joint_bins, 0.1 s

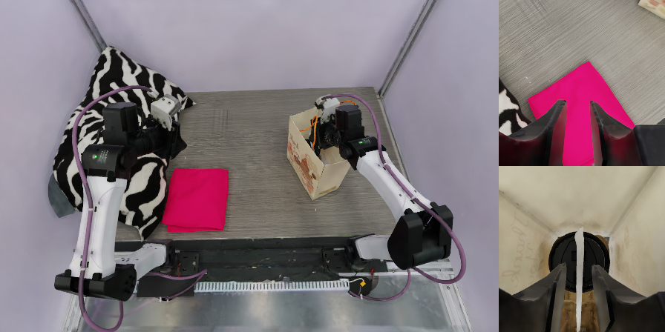R joints 13 75 60 -19 -9 -5, 371 -195 202, 75 34 -56, 40 -92 -1, 25. L joints -6 64 86 -59 24 16, 265 216 339, 68 -49 -55, -58 -82 1, 23. Camera -170 9 952, 50 2 -87, -1 -100 -3

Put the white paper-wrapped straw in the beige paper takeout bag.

128 128 131 124 128 128 76 128 128 128 128 128 128 69
